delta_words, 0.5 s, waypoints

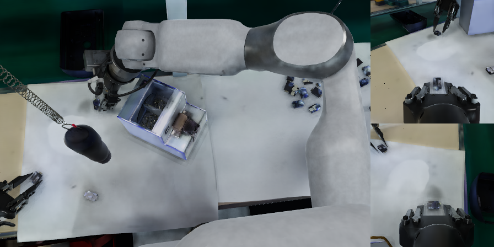R -243 863 317, -48 87 -12, -24 0 97, 45. L -396 866 106, 41 65 64, 84 0 -54, 32. Camera 879, 0 96 29, 100 0 0

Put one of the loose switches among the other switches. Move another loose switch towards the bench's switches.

R away 1 tipaway 0 close 45 L right 1 tipaway 0 close 32
